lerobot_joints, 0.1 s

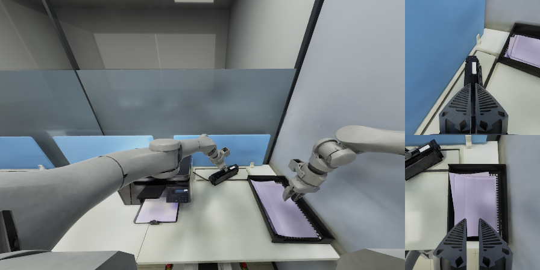R joints 77 -88 -167 -107 121 -56 -34, 253 -426 151, 14 0 -99, -1 -100 0, 35. L joints 0 -7 92 -30 -53 35 -23, 529 -150 86, 34 -42 -84, -87 -49 -10, 9. Base. Camera -120 25 714, 89 0 -46, 0 -100 0
{"right_j1.pos": 76.9, "right_j2.pos": -88.0, "right_j3.pos": -167.4, "right_j4.pos": -107.2, "right_j5.pos": 121.4, "right_j6.pos": -55.6, "right_j7.pos": -33.8, "right_grip.pos": 29, "left_j1.pos": 0.4, "left_j2.pos": -7.1, "left_j3.pos": 92.3, "left_j4.pos": -29.8, "left_j5.pos": -53.0, "left_j6.pos": 34.9, "left_j7.pos": -23.0, "left_grip.pos": 8, "forward.pos": 0.0, "left.pos": 0.0, "turn_left.pos": 0.0}

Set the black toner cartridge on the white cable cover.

{"right_j1.pos": 76.9, "right_j2.pos": -88.0, "right_j3.pos": -167.4, "right_j4.pos": -107.2, "right_j5.pos": 121.4, "right_j6.pos": -55.6, "right_j7.pos": -33.8, "right_grip.pos": 30, "left_j1.pos": 0.6, "left_j2.pos": -8.5, "left_j3.pos": 92.5, "left_j4.pos": -27.2, "left_j5.pos": -52.5, "left_j6.pos": 33.7, "left_j7.pos": -23.9, "left_grip.pos": 0, "forward.pos": -0.2, "left.pos": -0.3, "turn_left.pos": 0.0}
